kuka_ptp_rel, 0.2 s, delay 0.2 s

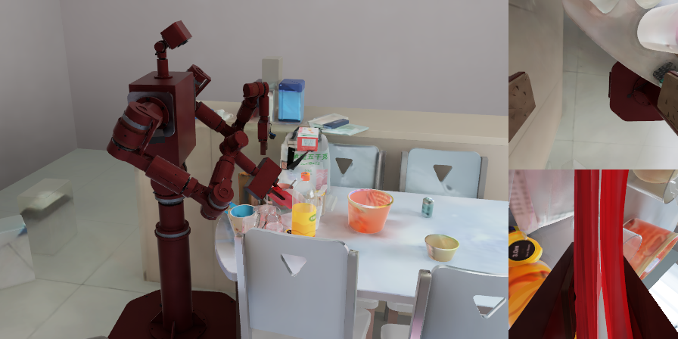R joints 149 -91 -148 -97 15 98 -67, 447 -50 140, 71 15 -69, 48 61 63, 11. L joints 43 73 -65 -112 -52 140 -52, 337 407 172, 1 -2 -100, 0 -100 2, 74. Camera 530 -1837 897, -10 93 -34, 99 11 0

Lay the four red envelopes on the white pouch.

R: PTP_REL {A1 -0.55, A2 -2.58, A3 5.16, A4 6.86, A5 0.91, A6 -1.05, A7 2.26}
R: GRIP(0.0)
